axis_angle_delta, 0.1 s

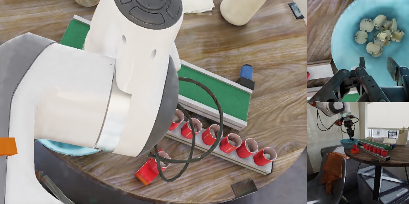R 602 -144 78, 14 -4 -99, 52 85 4, 42. Camera 298 0 711, 40 -34 -85, -14 -94 31

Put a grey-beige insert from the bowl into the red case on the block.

position: -0.1 0.2 -0.9; rotation: -0.13 -0.10 -0.99 2.8; gripper: 4.2
